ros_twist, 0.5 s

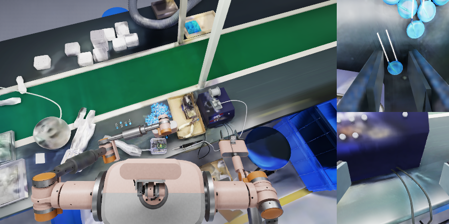R 372 -408 99, 94 2 -35, 2 -100 0, 78. L 379 -38 17, 1 -6 -100, 29 -96 6, 20. Camera -49 -40 1269, 43 -1 -90, 0 -100 1

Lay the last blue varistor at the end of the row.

right_twist: {linear: {x: 0.000, y: 0.000, z: 0.000}, angular: {x: 0.00, y: 0.00, z: 0.00}}
right_gripper: {position: 0.078}
left_twist: {linear: {x: 0.001, y: -0.003, z: 0.000}, angular: {x: -0.01, y: 0.00, z: 0.01}}
left_gripper: {position: 0.005}
